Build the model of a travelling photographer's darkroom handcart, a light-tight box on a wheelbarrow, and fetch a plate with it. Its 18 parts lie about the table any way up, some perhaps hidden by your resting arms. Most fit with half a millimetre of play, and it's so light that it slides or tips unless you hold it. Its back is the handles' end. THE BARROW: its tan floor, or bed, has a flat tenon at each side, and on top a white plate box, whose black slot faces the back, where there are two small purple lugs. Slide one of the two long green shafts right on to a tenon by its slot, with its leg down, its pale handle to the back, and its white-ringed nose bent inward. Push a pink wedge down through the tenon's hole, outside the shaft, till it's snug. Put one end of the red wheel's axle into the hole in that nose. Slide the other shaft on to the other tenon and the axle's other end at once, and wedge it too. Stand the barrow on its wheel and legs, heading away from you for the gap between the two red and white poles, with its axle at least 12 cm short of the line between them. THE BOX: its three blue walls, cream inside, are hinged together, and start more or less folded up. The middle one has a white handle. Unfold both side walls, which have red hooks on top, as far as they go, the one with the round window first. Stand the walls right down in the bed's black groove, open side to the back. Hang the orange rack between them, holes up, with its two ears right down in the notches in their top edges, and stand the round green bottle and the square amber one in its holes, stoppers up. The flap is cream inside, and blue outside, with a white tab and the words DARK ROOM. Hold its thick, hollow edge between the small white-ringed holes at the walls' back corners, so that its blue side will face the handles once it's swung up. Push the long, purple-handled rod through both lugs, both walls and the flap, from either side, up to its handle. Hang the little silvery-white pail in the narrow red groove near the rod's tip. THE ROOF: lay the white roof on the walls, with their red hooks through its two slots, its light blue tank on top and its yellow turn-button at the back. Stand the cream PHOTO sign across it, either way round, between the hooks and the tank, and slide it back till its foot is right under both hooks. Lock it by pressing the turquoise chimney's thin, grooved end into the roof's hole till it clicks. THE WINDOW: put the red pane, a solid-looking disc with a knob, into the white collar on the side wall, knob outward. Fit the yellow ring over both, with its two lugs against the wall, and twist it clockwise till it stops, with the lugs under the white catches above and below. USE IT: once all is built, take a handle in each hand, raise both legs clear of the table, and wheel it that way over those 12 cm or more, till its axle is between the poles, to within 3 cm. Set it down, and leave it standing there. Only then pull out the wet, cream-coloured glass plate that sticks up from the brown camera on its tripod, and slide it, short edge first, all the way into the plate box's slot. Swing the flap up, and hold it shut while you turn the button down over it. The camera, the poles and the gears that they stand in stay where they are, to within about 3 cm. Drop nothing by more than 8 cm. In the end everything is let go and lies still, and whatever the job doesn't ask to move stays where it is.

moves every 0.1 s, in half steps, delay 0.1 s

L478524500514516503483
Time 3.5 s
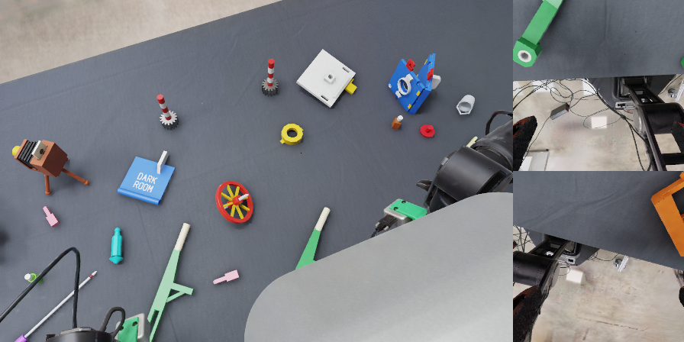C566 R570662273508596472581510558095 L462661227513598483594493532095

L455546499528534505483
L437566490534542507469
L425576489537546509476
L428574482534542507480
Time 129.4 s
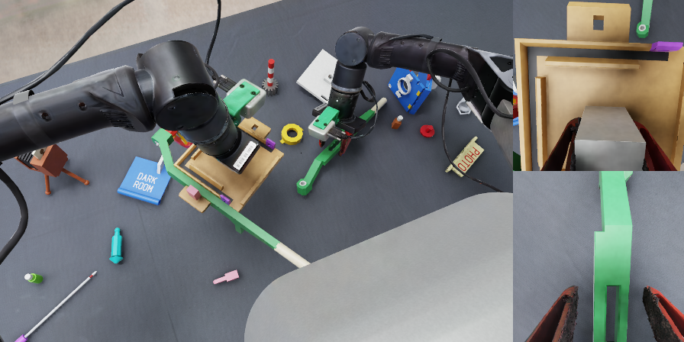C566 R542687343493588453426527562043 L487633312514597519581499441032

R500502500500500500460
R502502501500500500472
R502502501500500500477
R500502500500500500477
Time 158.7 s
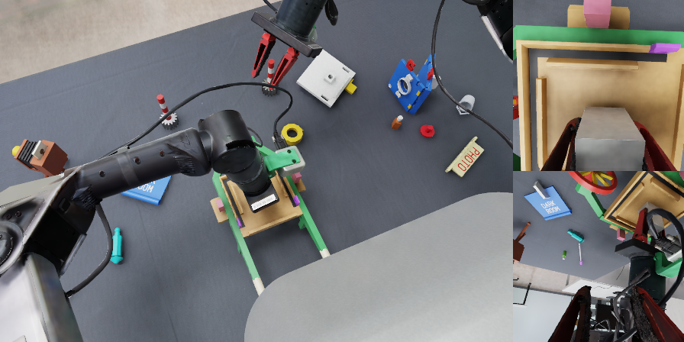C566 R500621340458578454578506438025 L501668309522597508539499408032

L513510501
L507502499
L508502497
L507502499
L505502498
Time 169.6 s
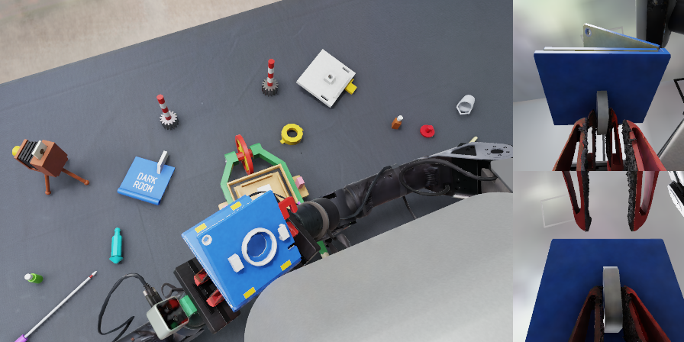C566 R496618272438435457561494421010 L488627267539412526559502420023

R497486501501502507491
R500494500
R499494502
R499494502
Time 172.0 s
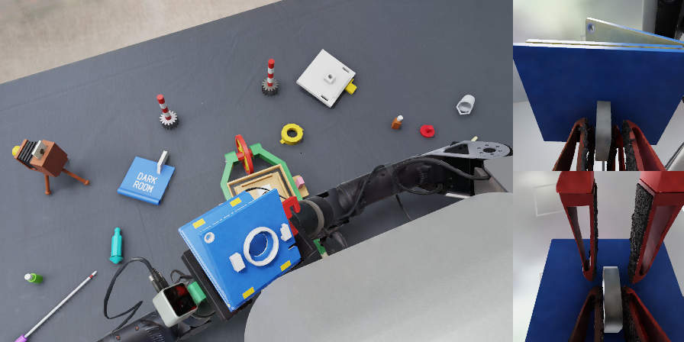C566 R495615272442431457559501419010 L492616271539412526559501419016

L501496503499500502490
L502496501501500503491
L502496501500500500491
hold
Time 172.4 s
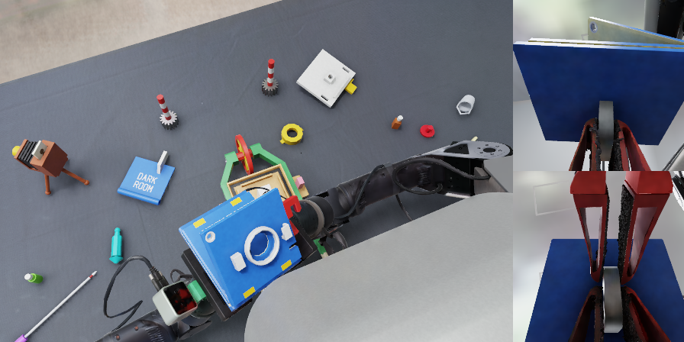C566 R495614272443431457559501420010 L492616271539412527559501419010

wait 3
R500502500500500500514
R500500500500500500514
R500500500498500499511
R502502501
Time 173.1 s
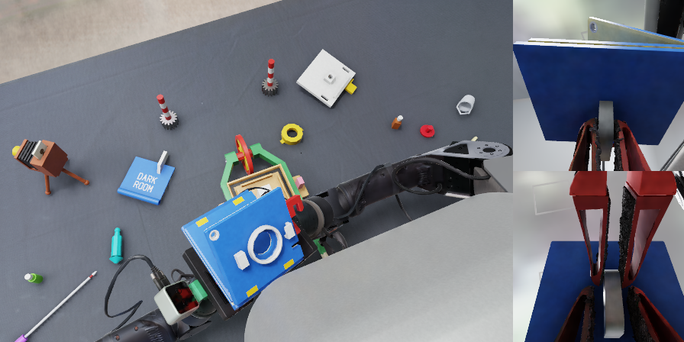C566 R495614272443430457559501420021 L493616272540413528559501419010

R500502500
hold
hold
R514518508
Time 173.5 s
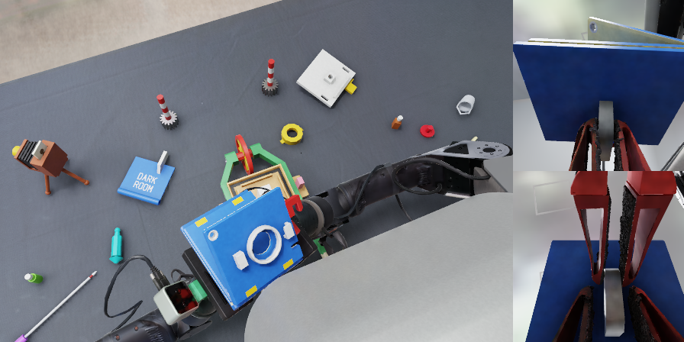C566 R495614273443430457559501420022 L493616272540412527559501419010

R526534517
R538540535505500498500
R544540546511502494500
R550518570534508486495
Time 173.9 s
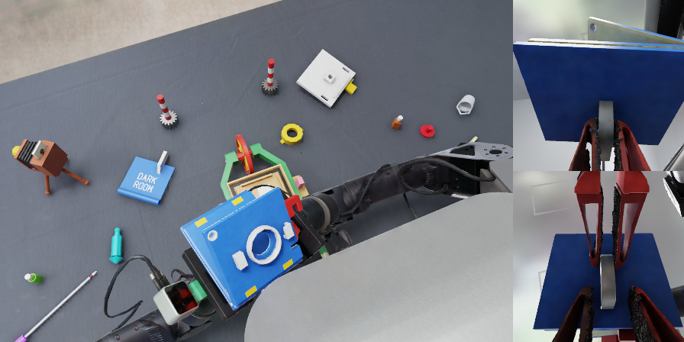C566 R500619276443431455560502420022 L493616272539412527559501419010

R554498591554514479495
R559478616569518474492 L486472529487508490491
R565472623574518472494 L475444557472518478491
R566466624578520473493 L475430583459530468491
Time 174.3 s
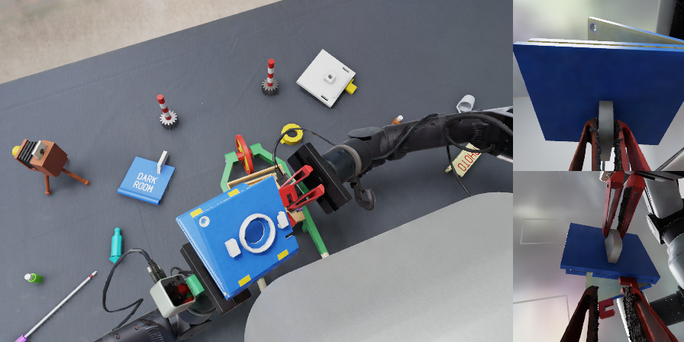C566 R508620289433455441558519421016 L491614274537412531558496419010

R566466624577520475495 L480430593450538463491
R566464624577518475500 L496450595449544460491
R565462623577516475500 L509466590452548459491
R565460623575518474494 L526492590452550459491
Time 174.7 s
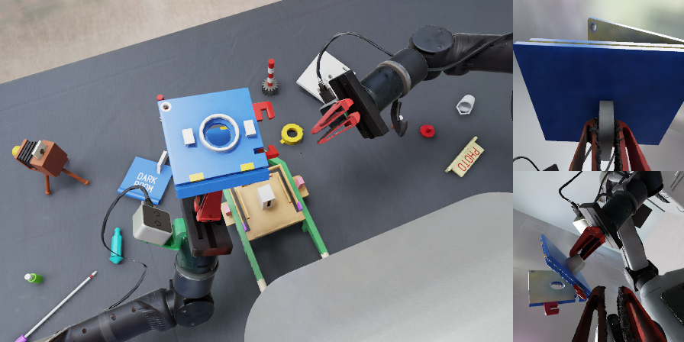C566 R522615314422509438557551436007 L486602295521420557524448418010

R564460621575518474494 L534506587454550458491
R560462613570516476500 L545522585455548456491
R556462607565514477500 L551532583456546454491
R543472580548510483500 L558542580457546452491
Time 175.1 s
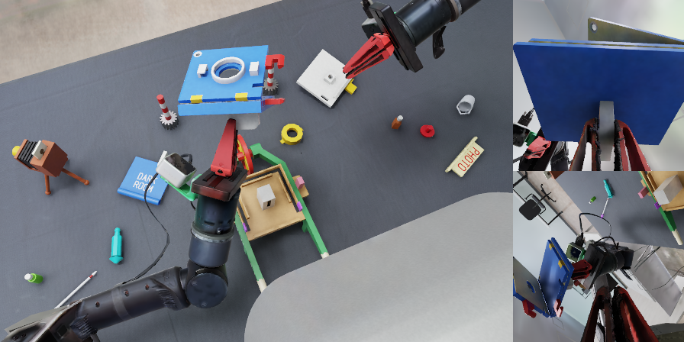C566 R533610337423551462563567461000 L491606314519438576475422442010

R530476555535508488500 L563546573457544450491
R517488526517506494500 L569548564458542449491
R508496507 L571548559459540447491
R506500502 L577546549458540444491
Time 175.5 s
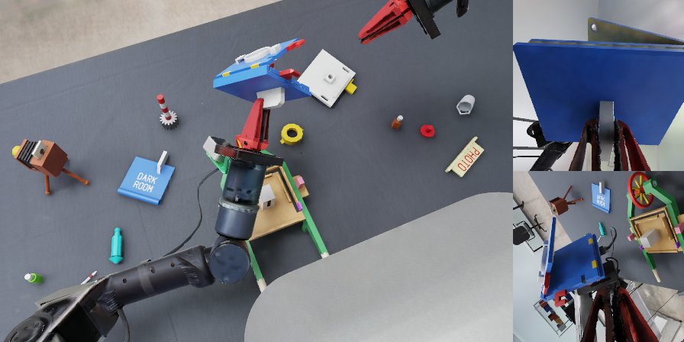C566 R538606347425562478566570473000 L502618328523457587432429482010

R504500501 L581540539460538445491
L581530524463536448491
L580522515464536451491
L562510506476528464491
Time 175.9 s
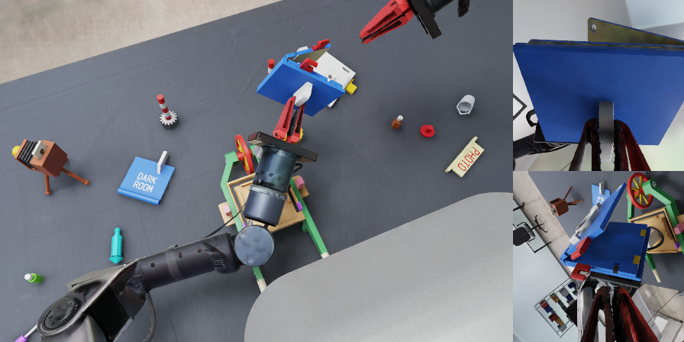C566 R538606347425562478566570473000 L516627336531474591409464520010

L545502501486520477491
L522500500493510491491
L508496501
L501494503
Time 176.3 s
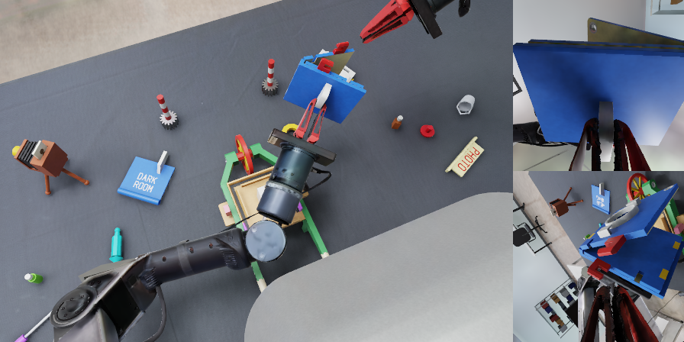C566 R539606347425562478566570472000 L524629336537479590408481534010

L502494501
L502494501
L502496501
L500496500
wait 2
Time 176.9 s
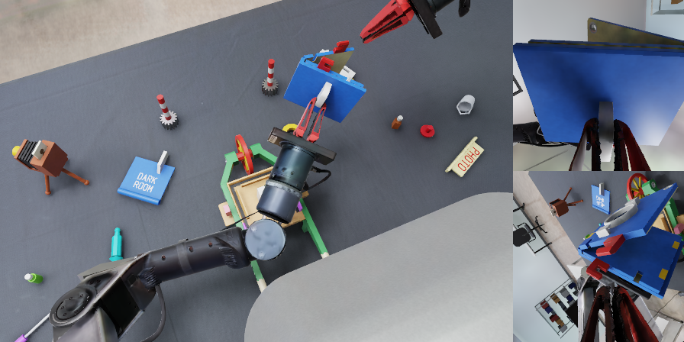C566 R539606347425563478566570472000 L524629336538479590408481534010

hold
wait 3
R489518500
R480534501497500501500
R474544500
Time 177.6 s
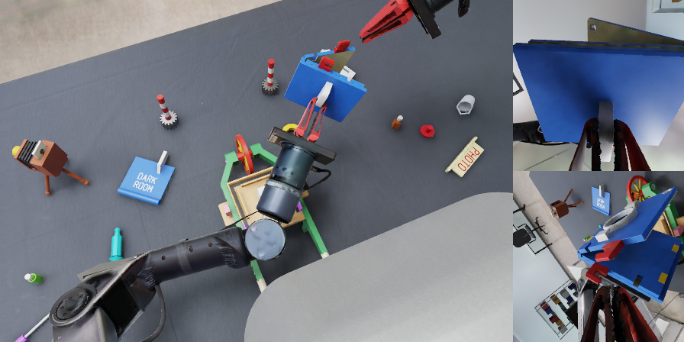C566 R538607348425562479566570472000 L524628336538478590408481534010

R471544501
R471528512497498501500
R476512523
R471498536
